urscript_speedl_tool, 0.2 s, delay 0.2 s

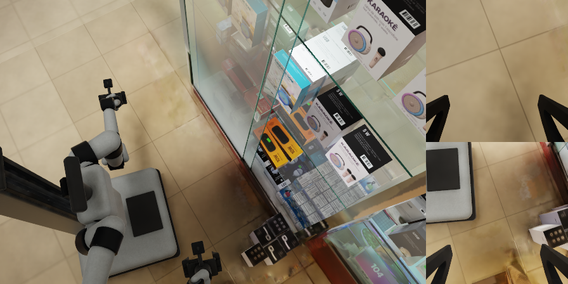R -46 1431 53, -11 85 52, 98 0 21, 89. L -529 1753 880, -11 82 56, 98 0 19, 89. Base. Camera 1554, 0 94 34, 100 0 0

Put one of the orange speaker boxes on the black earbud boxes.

speedl(in_tool([0.000, 0.000, 0.000, 0.00, 0.00, 0.00]), a=5) # right
rq_move(2) # right
speedl(in_tool([0.000, 0.000, 0.000, 0.00, 0.00, 0.00]), a=5) # left
rq_move(3) # left
set_base([0.046, 0.015, 0.02])
